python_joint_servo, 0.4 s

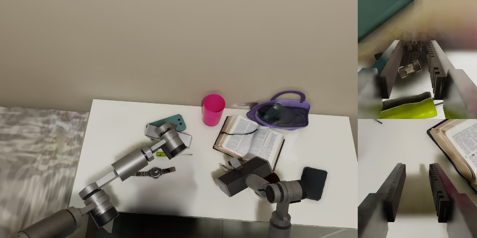R joints 119 -94 -94 -107 12 102 -22, 441 -173 111, 53 28 -80, 53 -84 6, 21. L joints -134 -120 134 -39 -1 75 -39, 562 32 21, 31 -6 -95, -21 -98 0, 21. Camera 29 -11 1217, 47 2 -88, 7 -100 2
right.servo_j([2.074, -1.645, -1.647, -1.872, 0.203, 1.774, -0.391])
right.gripper.move(0.021)
left.servo_j([-2.334, -2.094, 2.331, -0.681, -0.016, 1.311, -0.683])
left.gripper.move(0.021)

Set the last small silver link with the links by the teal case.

right.gripper.move(0.020)
left.servo_j([-2.305, -2.066, 2.341, -0.969, -0.014, 1.560, -0.683])
left.gripper.move(0.048)
